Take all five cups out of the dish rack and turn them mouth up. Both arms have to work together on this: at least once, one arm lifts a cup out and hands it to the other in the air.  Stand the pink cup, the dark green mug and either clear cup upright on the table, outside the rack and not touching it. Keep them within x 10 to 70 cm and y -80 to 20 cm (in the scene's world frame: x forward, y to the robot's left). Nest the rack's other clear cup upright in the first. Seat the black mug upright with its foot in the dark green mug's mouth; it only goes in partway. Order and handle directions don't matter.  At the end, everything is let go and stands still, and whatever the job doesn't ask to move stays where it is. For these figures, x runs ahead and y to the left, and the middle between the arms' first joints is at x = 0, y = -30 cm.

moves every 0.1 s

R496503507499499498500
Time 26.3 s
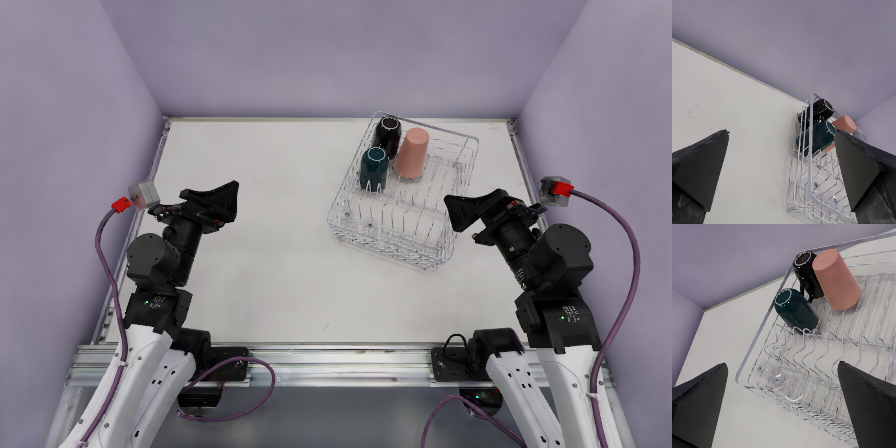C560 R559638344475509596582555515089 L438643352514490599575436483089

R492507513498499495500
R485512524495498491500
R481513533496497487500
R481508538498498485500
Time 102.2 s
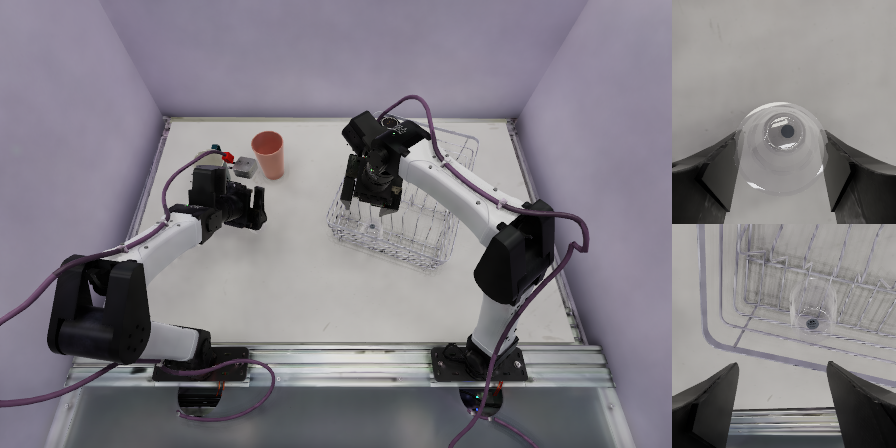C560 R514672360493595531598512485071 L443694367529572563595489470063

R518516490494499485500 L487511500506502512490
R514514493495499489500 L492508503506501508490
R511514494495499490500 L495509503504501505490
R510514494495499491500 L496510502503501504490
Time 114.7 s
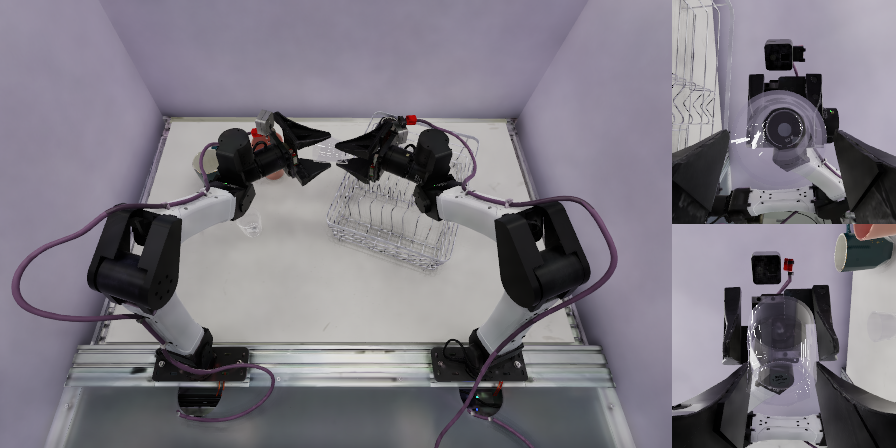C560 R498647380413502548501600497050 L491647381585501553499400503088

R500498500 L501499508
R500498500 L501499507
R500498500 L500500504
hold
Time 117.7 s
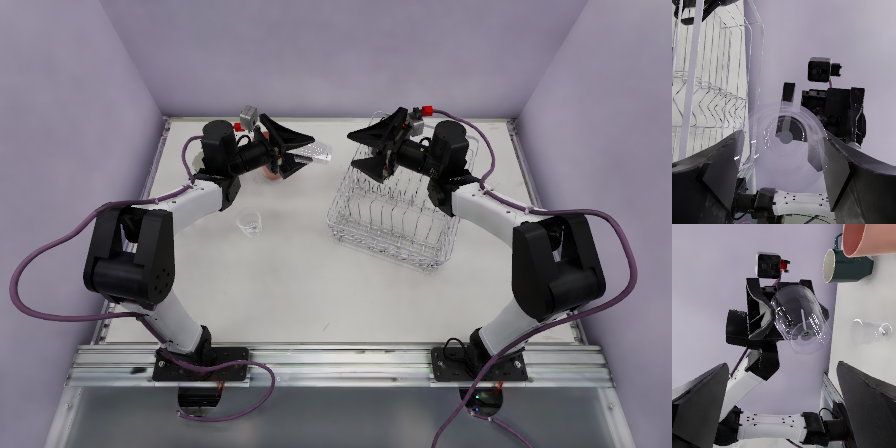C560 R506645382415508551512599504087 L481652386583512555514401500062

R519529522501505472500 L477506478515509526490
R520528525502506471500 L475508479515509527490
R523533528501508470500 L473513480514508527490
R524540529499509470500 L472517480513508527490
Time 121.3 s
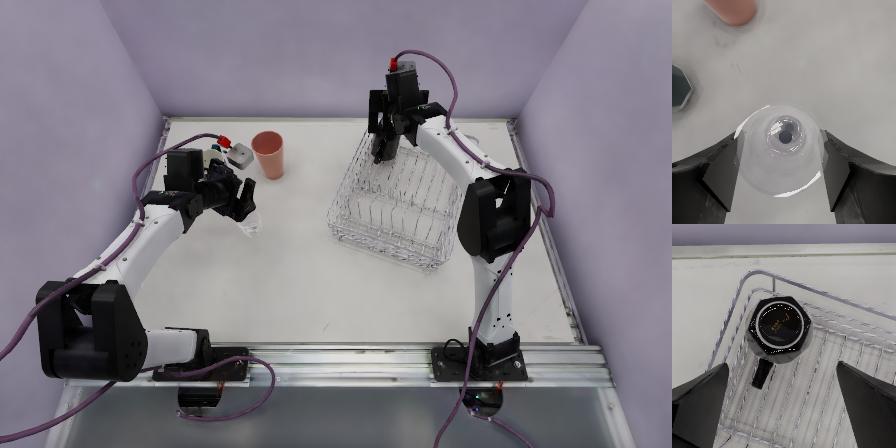C560 R533669425501559581600500500087 L441678368541566563584501445062

R500497499
R500496500
R500496500
R500496500
R500497500
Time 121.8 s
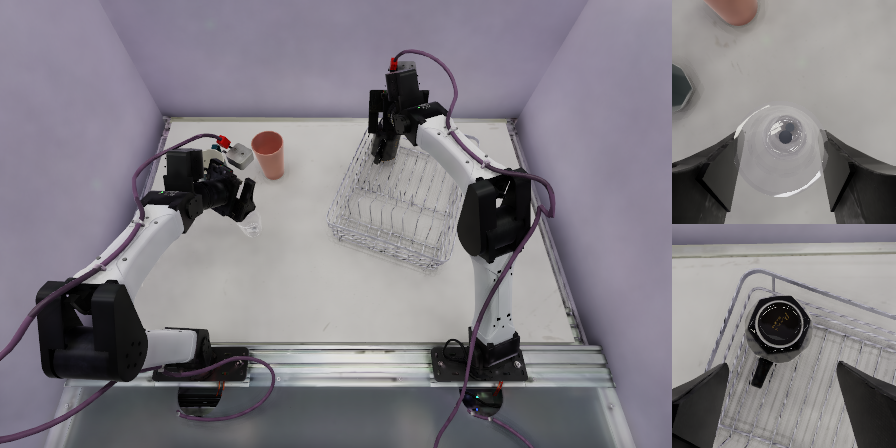C560 R534668425501559581600499500087 L441678368540566563584501445062

R500497500
R500498500
R500498500
R500498500
R499503504 L501506499
R499508507 L501510499
R498519515 L501519499
R497529520 L501521501
R497532521 L501519503
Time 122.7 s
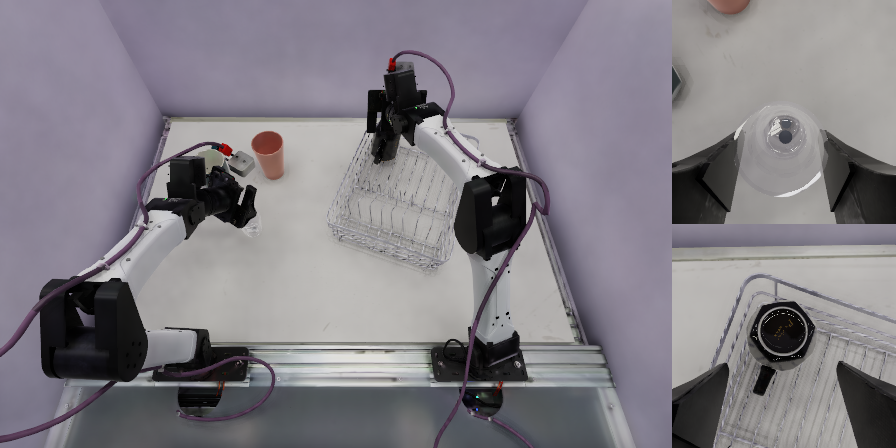C560 R533672427501559581600499500087 L441682367541567563584500445062

R498531520 L501518505
R498522518 L500520504
R498513519504500501500 L500519504
R499510518504499501500 L500516505
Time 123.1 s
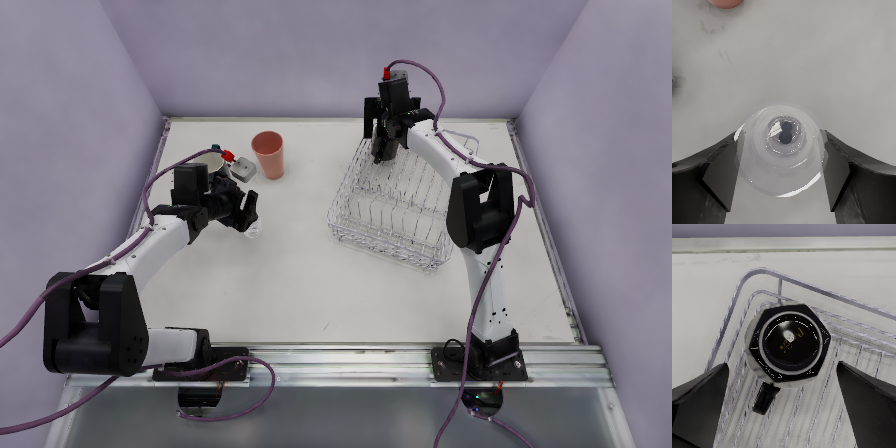C560 R532679430501560580600499500087 L441687367541566563584500445062

R500511516503499501500 L500512505
R501510513 L501510504
R502510512 L501510503
R503510512 L501511503
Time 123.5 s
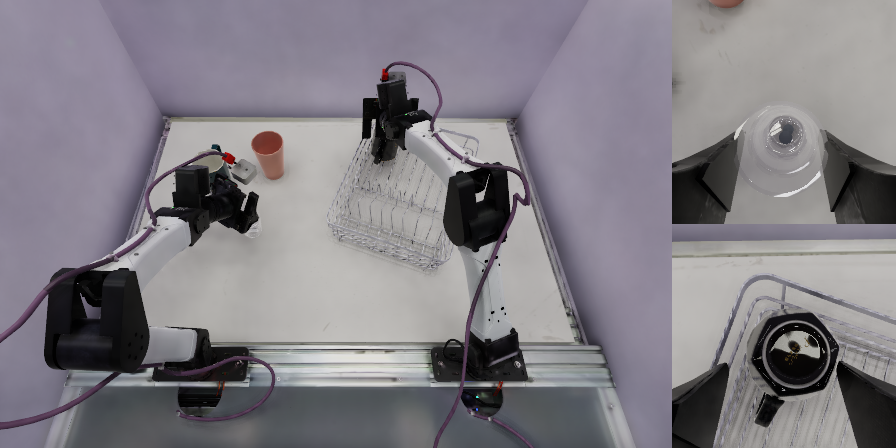C560 R531681432501560580600499500087 L441689367541566564584501445062

R503511514 L501513503
R503512513 L501513502
R503512511 L500510502
R502510509 L501507502
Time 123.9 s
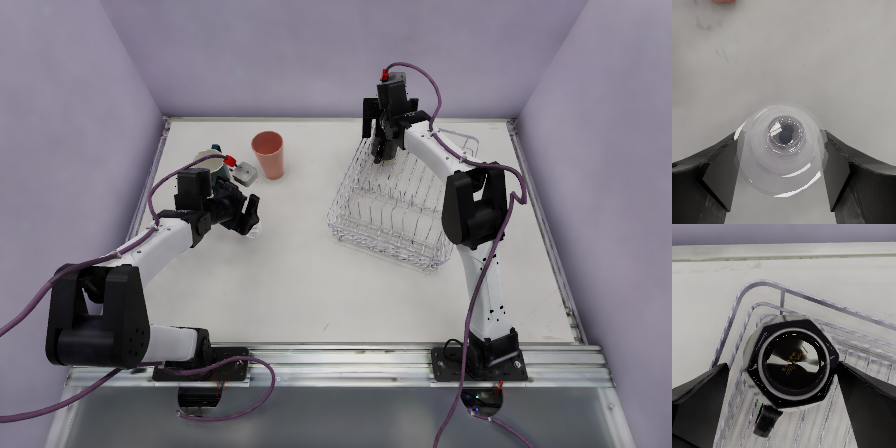C560 R531682434501559581600499499088 L441691367541566563584501445062

R502507508 L501505503
R502506507 L501505502
R502506507 L500506501
R502506507 L500505501
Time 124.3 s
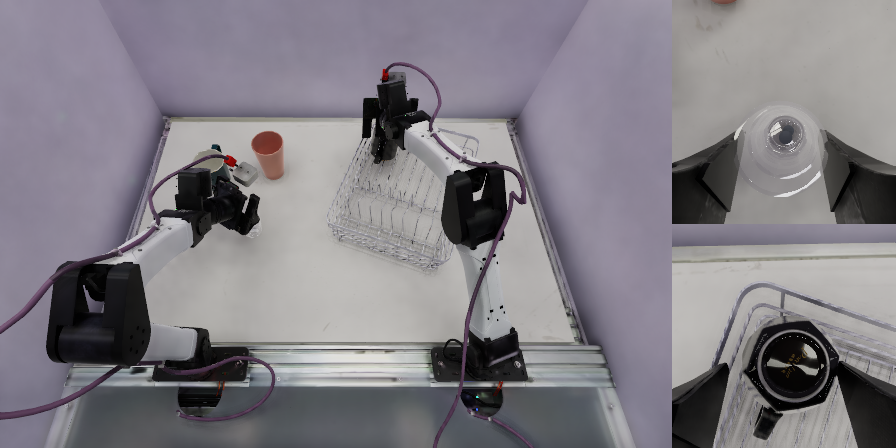C560 R531683434501559581600499499088 L441692368541566563584500445062

R501506506 L500503501
R501504504
R501500502
R501497501
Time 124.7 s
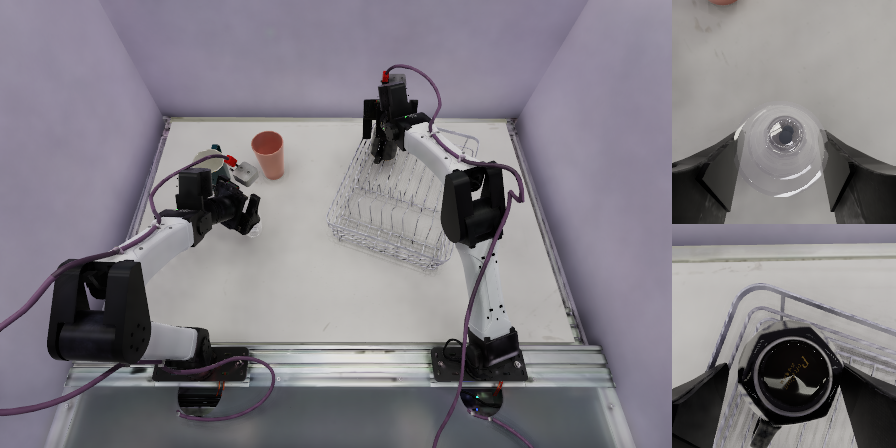C560 R531685435500559581600500500088 L441692368541566563584500445062

R501497500
R501497500
R500498500
hold
R500498499
R500498499
R500498499
hold
R503498499
R505498499
R505498499
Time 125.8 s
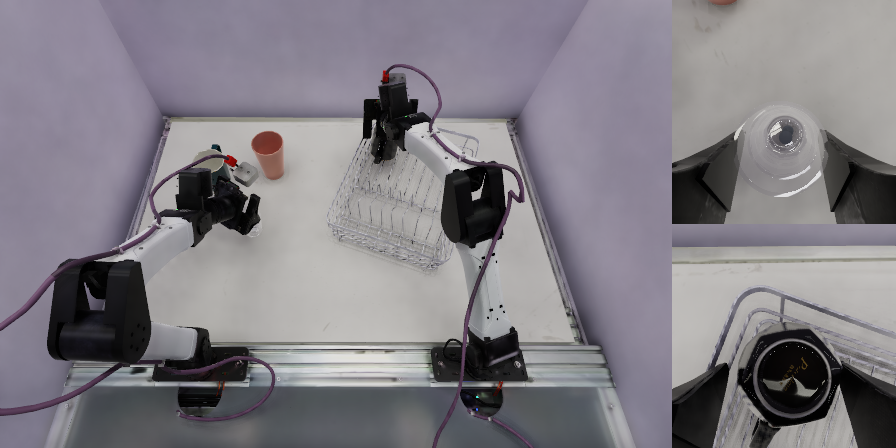C560 R532685436500559581600500501088 L441692368541566563584500445062

R505499499
R504499499
R502499498
R502499498
R501499498
R501499498
R501499498
R502500498
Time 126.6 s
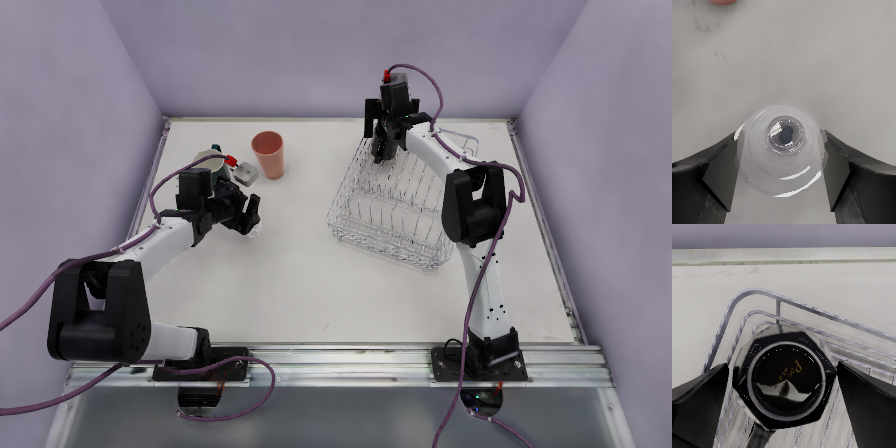C560 R532685436500559581600500500088 L441692368541566563584500445062

R501499498
R501498498
R500495499
R500495499
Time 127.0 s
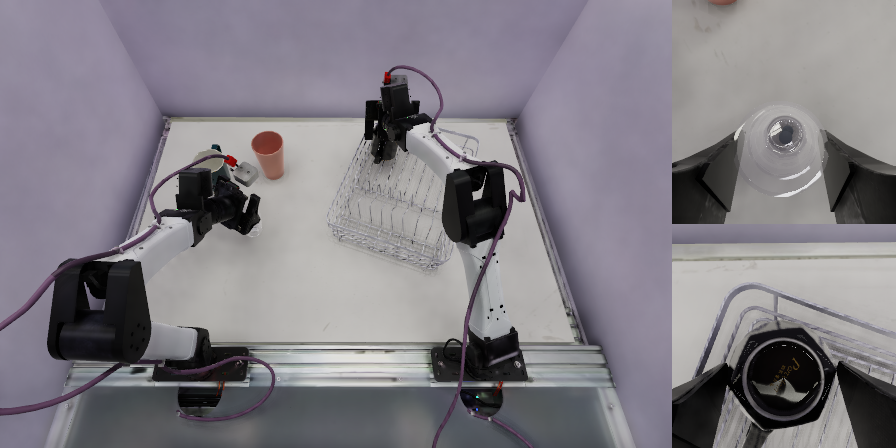C560 R533686435500559581600499500088 L441692368541566563584500445062

R500495500
R500496500
hold
R500501500500500500460 L500500499499500500527
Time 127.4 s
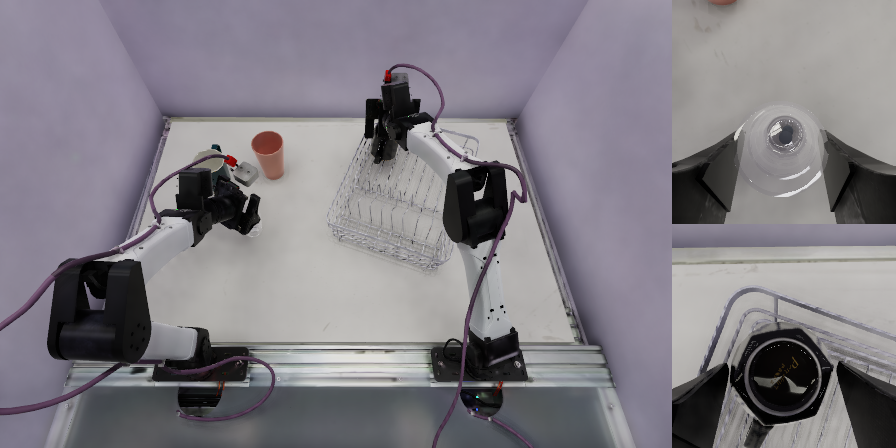C560 R533684435500559581600500500083 L441692368541566563584500445062

R499501500500500500460 L499500499499500500527
R500501500500500500460 L496494493499500500526
R500501500500500500460 L493487488
R500499499500500500460 L489473482503500498500
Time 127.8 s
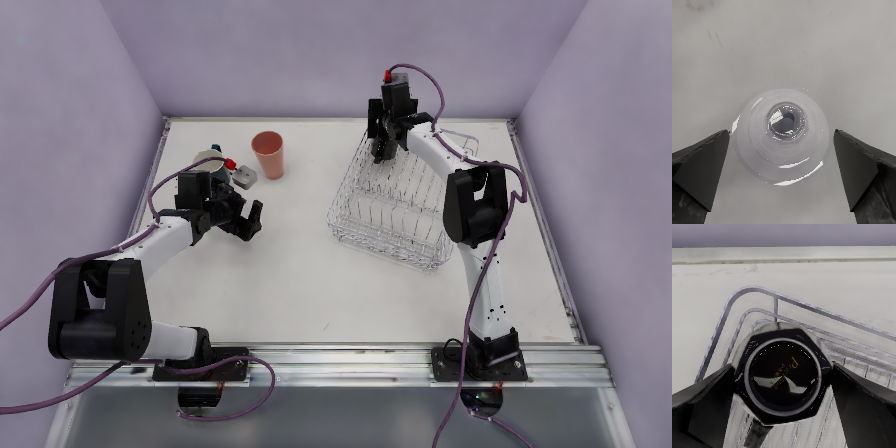C560 R533684435500559581600500500075 L439694365539570559584498446087

R500497499500500500460 L487460477505501498500
R500497498 L491460479506502497500
R500486494501500500490 L500463480503502492500
R500475490502501501490 L507467482500502487500
